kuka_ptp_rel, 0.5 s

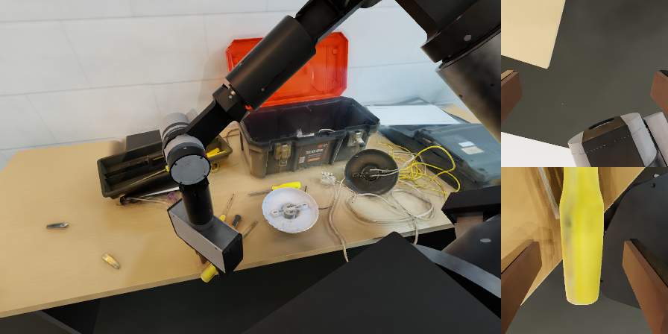R joints 35 108 -34 -91 133 53 149, 373 -80 28, 0 0 -100, -92 -39 0, 45. L joints -7 68 -55 -92 -105 148 9, 493 462 278, 0 1 -100, -100 0 0, 74. Torso joints 406. Base. Head -30 42. Camera 121 -30 539, 64 -37 -67, -50 -87 0

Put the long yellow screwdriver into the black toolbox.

R: PTP_REL {A1 -0.85, A2 0.64, A3 -0.64, A4 -0.01, A5 -0.64, A6 -0.97, A7 0.51}
R: GRIP(0.2)
